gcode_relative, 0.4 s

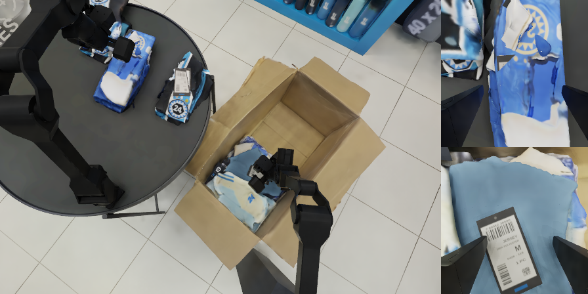R 380 -48 -266, 7 44 -90, 98 -19 -2, 71. L 365 542 111, 25 8 -96, 21 -98 -3, 86. Camera 147 0 753, 21 14 -97, 55 -84 0

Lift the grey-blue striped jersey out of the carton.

T1 G91 G1 X-1.4 Y-3.7 Z-4.8 A-0.6 B0.4 C0.4 S57.6
T2 G91 G1 X0.0 Y0.0 Z0.0 A0.0 B0.0 C0.0 S85.7
